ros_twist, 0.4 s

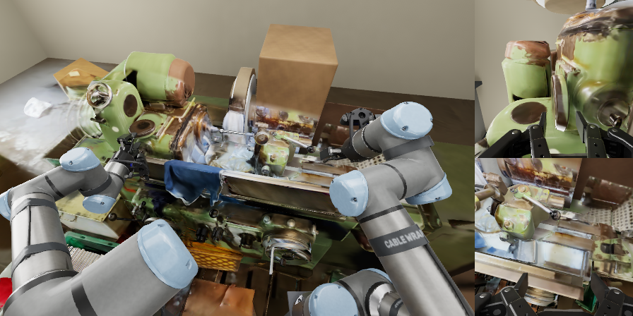R 375 -361 579, 46 1 -89, 2 -100 0, 88. L 526 365 522, 99 0 -10, -10 0 -99, 45. Camera -111 -34 1114, 68 0 -74, 1 -100 1

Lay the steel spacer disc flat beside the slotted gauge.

right_twist: {linear: {x: 0.000, y: 0.000, z: 0.000}, angular: {x: 0.00, y: 0.00, z: 0.00}}
right_gripper: {position: 0.088}
left_twist: {linear: {x: 0.035, y: -0.001, z: -0.005}, angular: {x: 0.00, y: 0.00, z: 0.00}}
left_gripper: {position: 0.044}
